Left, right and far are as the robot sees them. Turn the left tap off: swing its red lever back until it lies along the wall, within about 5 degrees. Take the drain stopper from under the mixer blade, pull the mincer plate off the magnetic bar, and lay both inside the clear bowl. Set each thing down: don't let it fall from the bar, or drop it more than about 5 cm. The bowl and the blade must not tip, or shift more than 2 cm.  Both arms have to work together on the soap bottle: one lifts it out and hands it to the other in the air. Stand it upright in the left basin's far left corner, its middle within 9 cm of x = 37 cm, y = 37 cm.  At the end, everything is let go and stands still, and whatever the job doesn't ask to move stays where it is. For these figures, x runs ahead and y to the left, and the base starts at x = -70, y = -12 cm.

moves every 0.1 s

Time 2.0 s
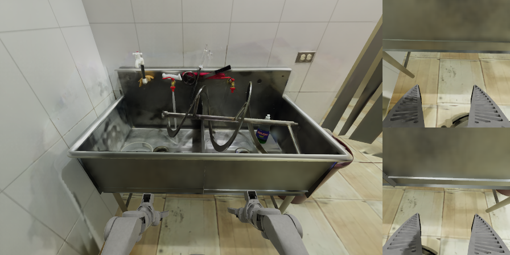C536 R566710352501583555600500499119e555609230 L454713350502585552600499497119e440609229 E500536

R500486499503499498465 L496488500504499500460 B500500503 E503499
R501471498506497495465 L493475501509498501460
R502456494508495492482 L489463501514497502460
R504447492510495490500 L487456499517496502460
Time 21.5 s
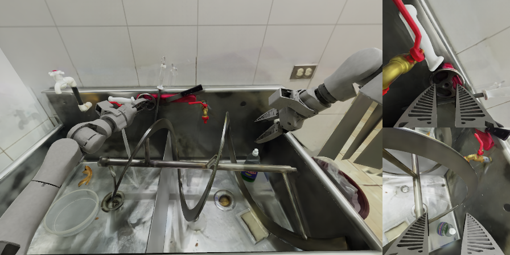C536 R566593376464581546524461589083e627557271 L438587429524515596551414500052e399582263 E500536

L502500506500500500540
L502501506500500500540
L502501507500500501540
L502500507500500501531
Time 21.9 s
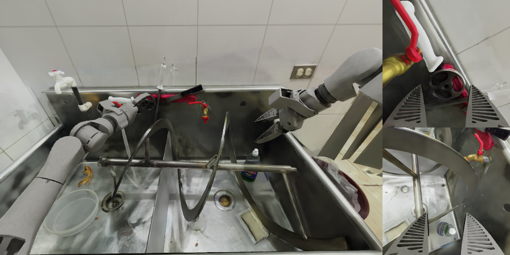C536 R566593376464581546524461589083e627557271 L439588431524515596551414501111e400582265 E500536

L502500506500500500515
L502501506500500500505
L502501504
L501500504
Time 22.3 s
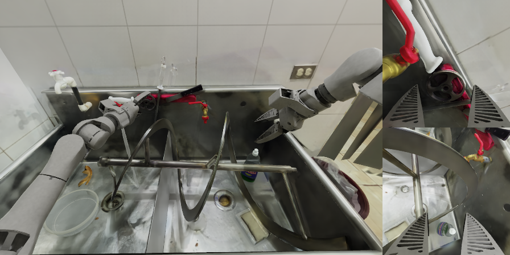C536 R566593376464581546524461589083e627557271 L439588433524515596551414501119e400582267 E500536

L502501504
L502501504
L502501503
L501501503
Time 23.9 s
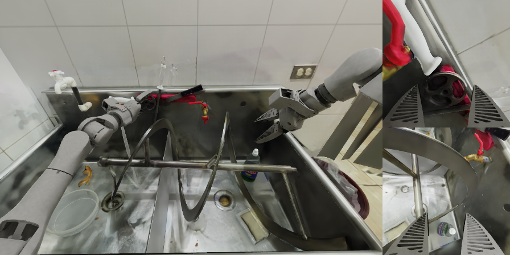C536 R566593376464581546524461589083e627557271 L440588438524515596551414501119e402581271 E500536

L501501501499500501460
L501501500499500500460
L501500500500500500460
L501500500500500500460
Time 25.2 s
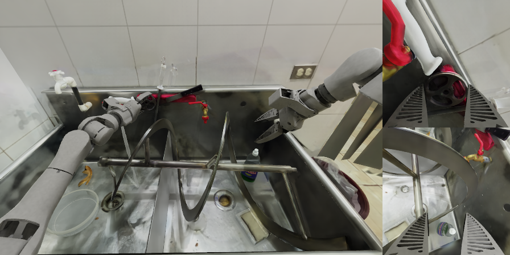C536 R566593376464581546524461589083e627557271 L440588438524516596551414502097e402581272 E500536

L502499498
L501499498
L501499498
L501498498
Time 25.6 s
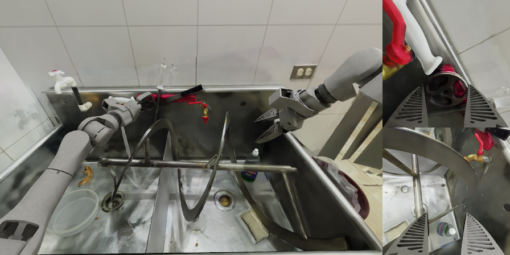C536 R566593376464581546524461589083e627557271 L440588437524516596551414502097e402581271 E500536

L501498498
L501498498
L501498498
L501498497
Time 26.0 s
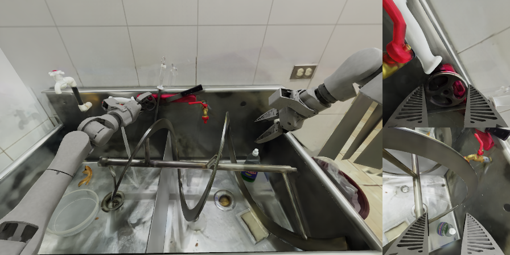C536 R566593376464581546524461589083e627557271 L440588437524516596551414502097e402582271 E500536

L501498496
L499499496
L499499496
L499499496
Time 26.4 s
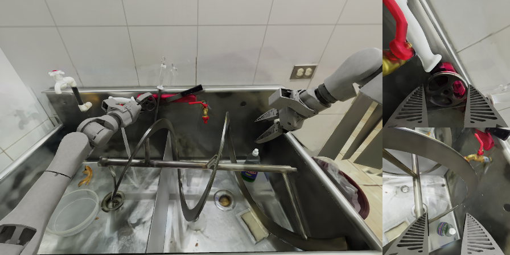C536 R566593376464581546524461589083e627557271 L441588435524516596551414502097e402582270 E500536

L499498496
L498499497
L498498497
L498498497
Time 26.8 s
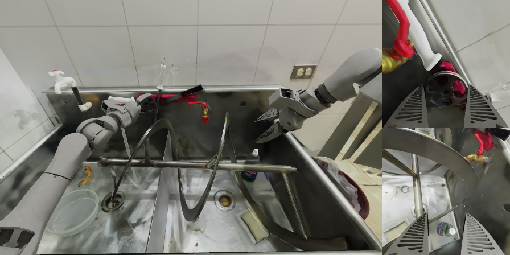C536 R566593376464581546524461589083e627557271 L441588434524516596551414502097e401582268 E500536

L498498497
L498499497
L497498497
L497498497
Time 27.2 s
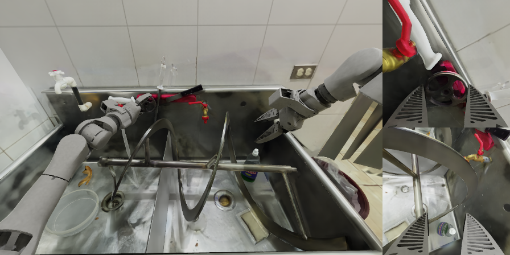C536 R566593376464581546524461589083e627557271 L441588433524516596551414502097e401582267 E500536

L498498498
L499499499
L498498500
L498498500
L498498500
L498498500
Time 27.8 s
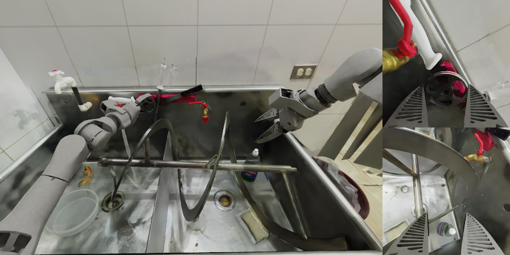C536 R566593376464581546524461589083e627557271 L441588432524516596551414502097e401582267 E500536

L499498500
hold
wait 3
L499498499501500502490e499499498
L496493496503502505490e495498495
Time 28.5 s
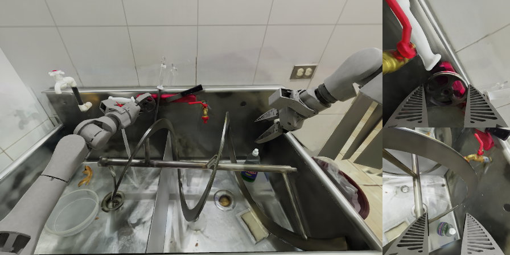C536 R566593376464581546524461589083e627557271 L440587432524515596552415500097e400582266 E500536

L492487492507504511490e491495491
L492484486509506517490e487492486
L495485480509508522490e484489483
L498488474509511526490e481485480
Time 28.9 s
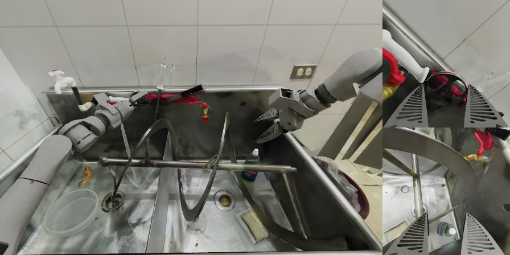C536 R566593376464581546524461589083e627557271 L437579426530509595571431485097e395578261 E500536

L502496468508514530490e480481478
L503508462505515533490e479477477
L502520457501516535490e479474476
L498532453497517537490e480470478
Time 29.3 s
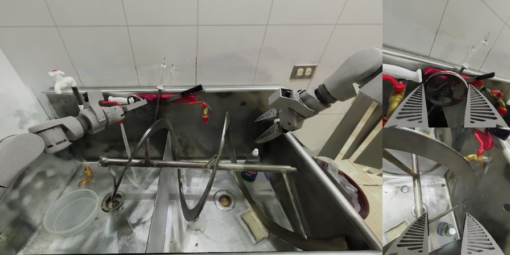C536 R566593376464581546524461589083e627557271 L437580411543520588588471463097e387569252 E500536

L490541449494517537490e481468479
L480545447490516537490e483466481
L470546447487513536490e485464485
L461539448486510533490e488463487
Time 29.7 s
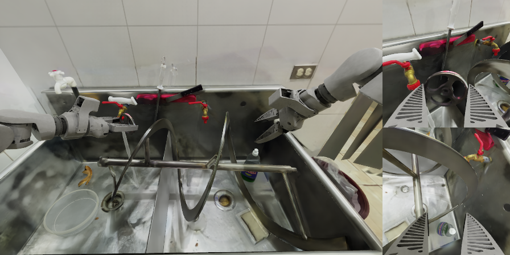C536 R566593376464581546524461589083e627557271 L428595391542552574584509446097e381556245 E500536

L456531450486508531490e490464489
L453522454486505528490e493466493
L455513460487502524490e495468496
L460504466489500521490e497471498
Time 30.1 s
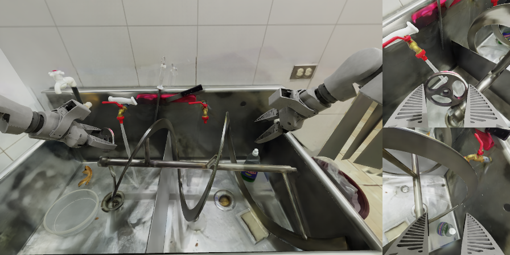C536 R566593376464581546524461589083e627557271 L410601374523576561573528438097e378543242 E500536

L466498472492500518490e498476499
L473495479494499514490e499481500
L481497485495499509490e500485501
L488497492497499505490e500491501
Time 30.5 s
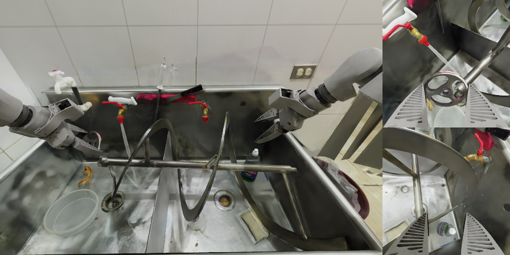C536 R566593376464581546524461589083e627557271 L402599367510583555568535435097e377536242 E500536

L493499497499499503490e500496501
L496500499
L497500500
L496500501
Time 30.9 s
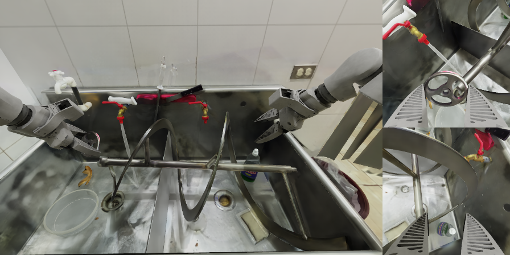C536 R566593376464581546524461589083e627557271 L401599366508584554567535435097e377535242 E500536

L496500501
L496500500
L497500500
hold
hold
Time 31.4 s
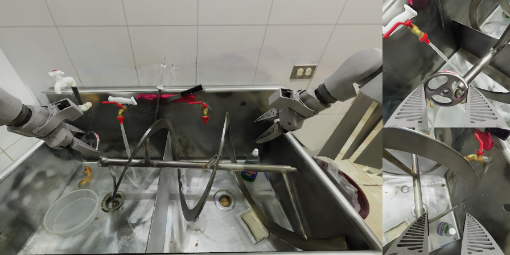C536 R566593376464581546524461589083e627557271 L400599366507584554568536435097e377535242 E500536

hold
L496501502e500501500
L487505507501498500490e500504501
L474512513501497501490e500509503
L459520519502495502490e501514505
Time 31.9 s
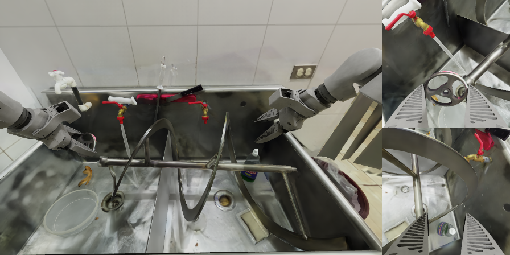C536 R566593376464581546524461589083e627557271 L393603369504584555569537438097e378538243 E500536

L450527521502495503490e501518507
L442538519500495505490e502522509
L438550515498495506490e504525512
L439559509497497507490e505527514
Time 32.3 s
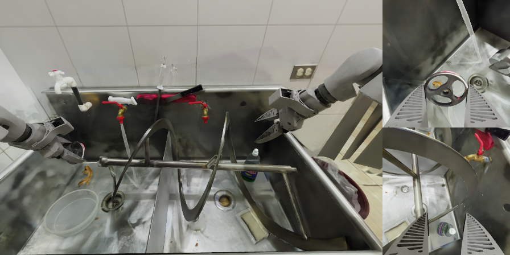C536 R566593376464581546524461589083e627557271 L369622375493585553569542441097e379547248 E500536

L442569502495500509490e507528516
L450580493491502510490e509528520
L460585487488505511490e511528524
L470583483486509512490e513526526
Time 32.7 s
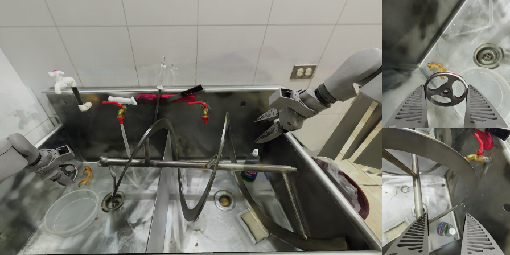C536 R566593376464581546524461589083e627557271 L349657369481590539558543431097e382557256 E500536

L480581478485512512490e514524527
L488576474483514511490e516521527
L493568471482516510490e516518528
L497558471482517509490e516515527
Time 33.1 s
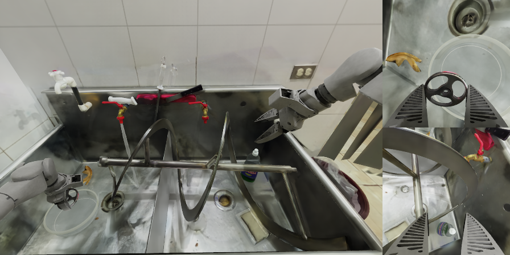C536 R566593376464581546524461589083e627557271 L344687356471593521534530411096e388566266 E500536

L498547472483516508490e516512524
L498537476485515507490e514509522
L499527480488512506490e512506518
L499517486491509504490e509504513
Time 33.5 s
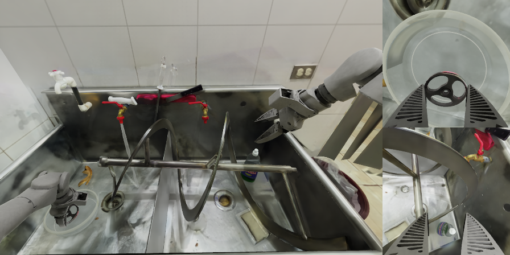C536 R566593376464581546524461589083e627557271 L343702346465593508514514402096e394569274 E500536

L498508493495505502490e505502508
L500504497498502501490e502501504
L501502498
L501502498
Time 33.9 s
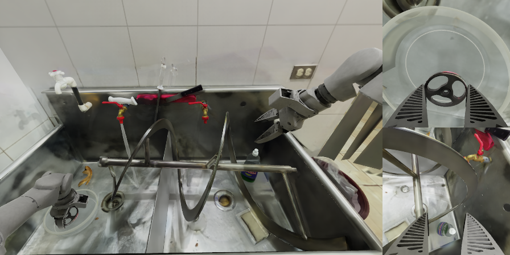C536 R566593376464581546524461589083e627557271 L342703345463593507510511401096e395570276 E500536

L500502498
L500502498
L500502498
L501502497
L501502497
L501502497
L501502497499500499516
L501502497499500499516
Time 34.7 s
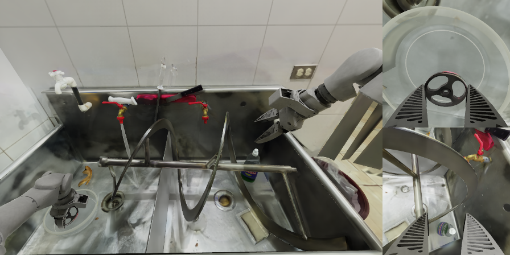C536 R566593376464581546524461589083e627557271 L342703345463593507510511401102e395570276 E500536

L501502497499500499515
L502502498
L501501498
L501501498
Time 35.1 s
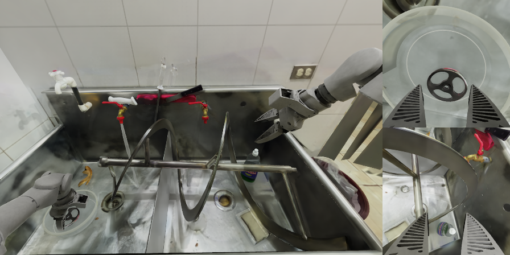C536 R566593376464581546524461589083e627557271 L342703345463593507510511401109e394569275 E500536

L501501498
L502489499501499498500
L502477498502498496500
L498469498502497496500
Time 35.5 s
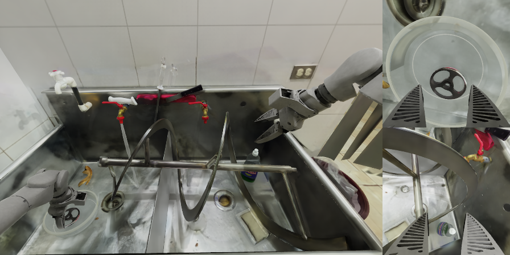C536 R566593376464581546524461589083e627557271 L344697345468594508512512402110e391567271 E500536

L496469496502497496500
L497469498502498496500
L497469497502498496500
L497481498
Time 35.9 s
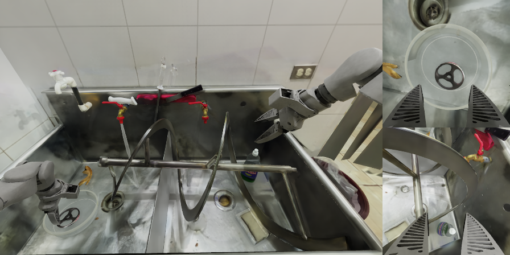C536 R566593376464581546524461589083e627557271 L344686345473596510517515402110e386561265 E500536

L496493497
L499499498
hold
L499499501
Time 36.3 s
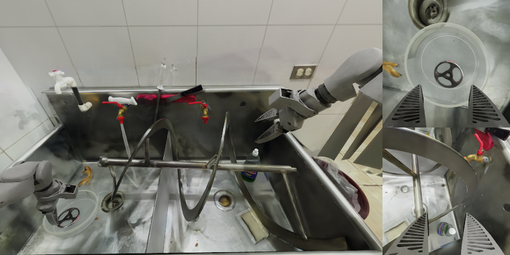C536 R566593376464581546524461589083e627557271 L344685344473596510517514402110e385560264 E500536

L499499501
L499499501
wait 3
R500502501499501500500e499500502
R499506503498501501500e498501504
R498510507497501503500e496503507
R495515511495501506500e495504510
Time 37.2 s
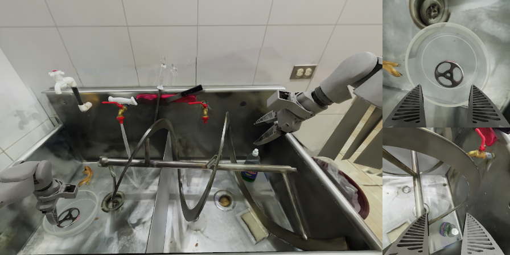C536 R566598377462582542526466590083e626558273 L344685344473596510517515402110e385560264 E500536

R492520514494502507500e493505514
R491522517493502507500e491505517
R489525518493502508500e489504520
R488526521493503507500e488502521
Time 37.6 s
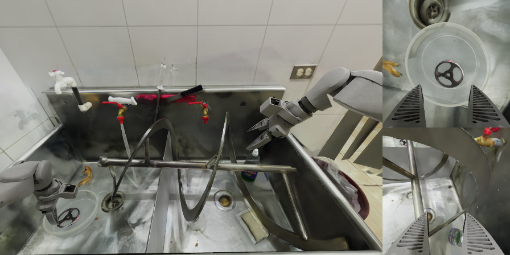C536 R562611382455583533531480593083e622560279 L344685344473596510517515402110e385560264 E500536

R490530520492503506500e487500524
R491529522492503505500e486497526
R495529523493503503500e486494526
R500527523494504501500e486491526
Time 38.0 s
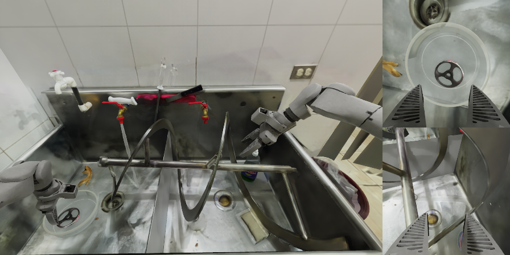C536 R560626386453585524535493593083e618560286 L344685344473596510517515402110e385560264 E500536

R507524524495504499500e487489525
R514521524496504497500e487486524
R521515526498505496500e489484522
R527510527499506495500e490483520
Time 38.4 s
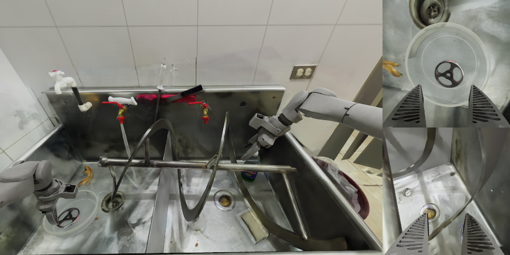C536 R566639392457588519541500591083e613556295 L344685344473596510517515402110e385560264 E500536

R532505527500506494500e491482518
R534500526501505493500e492482516
R534495525502504493500e494484513
R530492522503504494500e496486510
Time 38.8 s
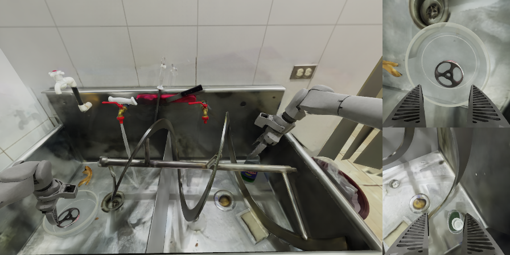C536 R582642400469593521548496588083e610549301 L344685344473596510517515402110e385560264 E500536

R523492517503503496500e498489506
R514493511502502497500e498493504
R505495507e498496503
R501498503
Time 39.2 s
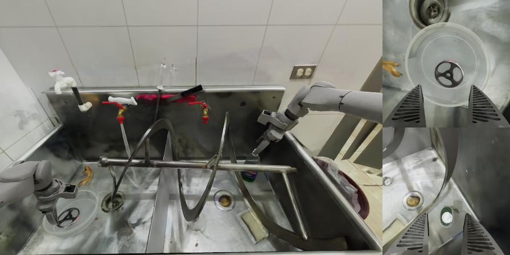C536 R586641403473593524550493587083e610547302 L344685344473596510517515402110e385560264 E500536

R501499501
hold
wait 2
R500506502e496503502
R500523503499501501500e489513505
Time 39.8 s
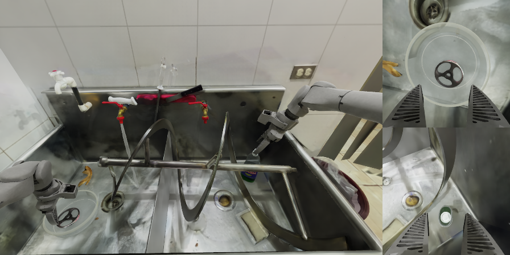C536 R587642404473593524551493586083e608548303 L344685344473596510517515402110e385560264 E500536

R499544503499502502500e481524506
R497556500499503502500e477530505
R497554497499503502500e478530502
R496539496e484522501
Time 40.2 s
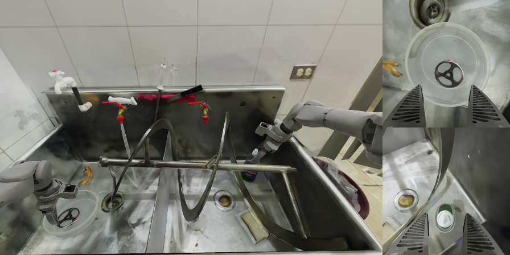C536 R588660405472593524554495584083e601557304 L344685344473596510517515402110e385560264 E500536

R496519497e493511499
R497506498
R498502500
hold
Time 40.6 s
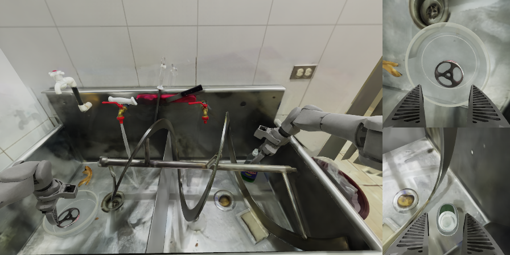C536 R587663404472593524554495584083e599559305 L344685344473596510517515402110e385560264 E500536

hold
hold
hold
hold
hold
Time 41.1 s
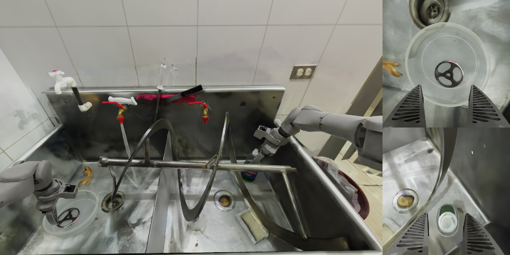C536 R587663404472593524554495584083e599559305 L344685344473596510517515402110e385560264 E500536

R500500500500500500460
R500500500500500500460
R500500500500500500460
R500500500500500500460
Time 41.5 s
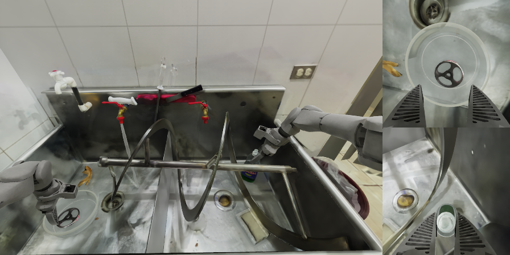C536 R587664404472593524554495584043e599559305 L344685344473596510517515402110e385560264 E500536

R500500500500500500460
R500500500500500500460
R500500500500500500460
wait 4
R500493503e505496499
R499474510502500501490e510487500
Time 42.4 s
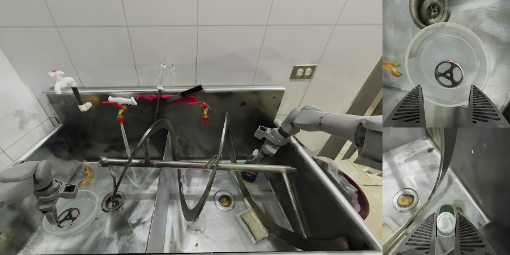C536 R587662404472593524554495584043e600557305 L344685344473596510517514402110e385560264 E500536

R496444520505499502490e517475500
R495417526507498503490e522463500
R497396526508498502490e525454498
R495379521509497502490e527448493
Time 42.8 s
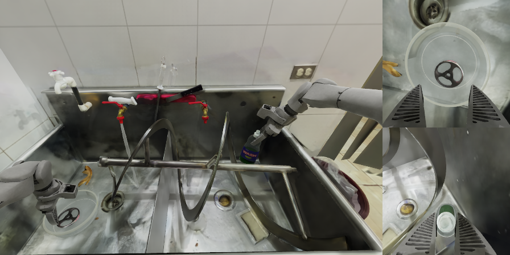C536 R584631412468590530551489585043e608544304 L344685344473596510517514402110e385560264 E500536

R494368511510496502490e529446487
R494363501512496502490e529446479
R494366489512497502490e529450473
R494375478512497501490e526456469
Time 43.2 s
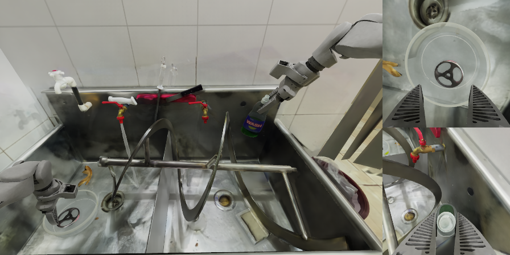C536 R580581411464584541546478586043e618525296 L344685344473596510517514402110e385560264 E500536

R494390469511497501490e523464467
R494406465510497500490e519473468
R496426466508498500490e515480472
R497445473507498500490e511487478
